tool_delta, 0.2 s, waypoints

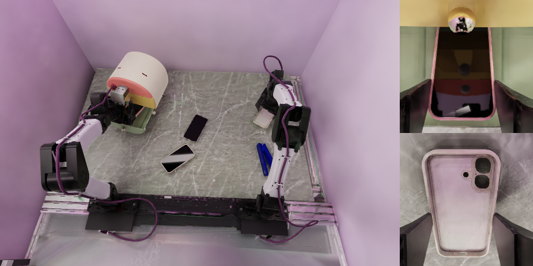R 343 945 619, 21 94 27, 82 -2 -57, 75. L -329 873 560, 24 65 72, 95 -1 -31, 75. Camera 974, 1 88 47, 100 -1 0

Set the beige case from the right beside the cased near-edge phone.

R488482446513504469482 L511500493501500500482
